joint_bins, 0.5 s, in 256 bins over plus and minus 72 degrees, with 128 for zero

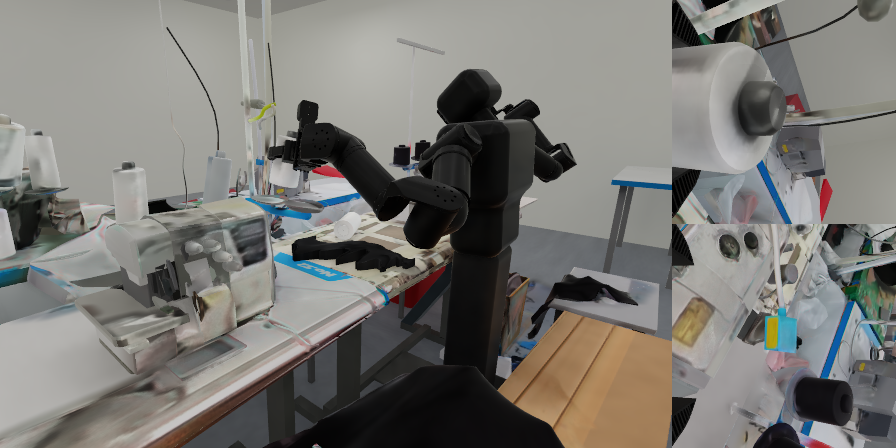R joints 38 -53 -91 -122 -21 65 97, 268 -533 307, 68 42 -60, 53 -85 0, 94. L joints 35 56 67 -131 61 39 -32, 434 397 310, 86 -45 -22, -50 -84 -21, 81. Camera -402 1165 421, 62 -74 -26, -76 -64 0

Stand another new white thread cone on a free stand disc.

128 128 128 128 128 128 128 255 125 127 126 138 145 136 146 108
